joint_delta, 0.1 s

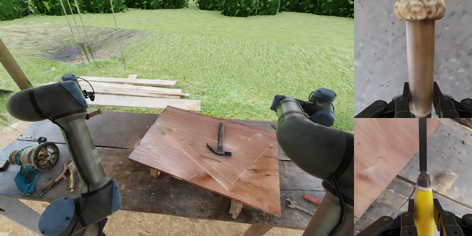R joints -107 -119 -79 -71 90 -50, 608 -634 156, 1 0 -100, 54 -84 0, 25. L joints -49 -129 -75 -66 90 85, 628 688 77, 0 0 -100, -70 -71 0, 29. Camera -113 -142 844, 74 16 -65, 22 -98 0

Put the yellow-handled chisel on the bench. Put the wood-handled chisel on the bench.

R443409601488499460475 L500500500500500500471
